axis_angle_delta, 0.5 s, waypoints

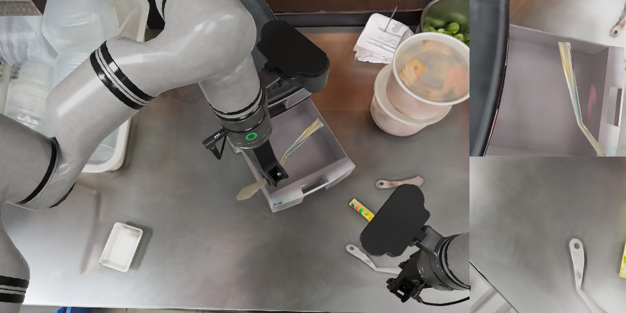R 194 -232 64, -1 0 -100, 75 -66 -1, 27. L 329 -20 158, -10 -20 -97, -79 -58 20, 7. Camera 147 -3 713, 36 6 -93, 3 -100 -5

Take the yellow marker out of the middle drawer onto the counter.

right position: 0.0 0.0 0.0; rotation: 0.43 -0.44 -0.79 0.1; gripper: 2.8
left position: -0.1 -6.4 0.0; rotation: -0.01 0.10 0.99 41.5; gripper: 0.0
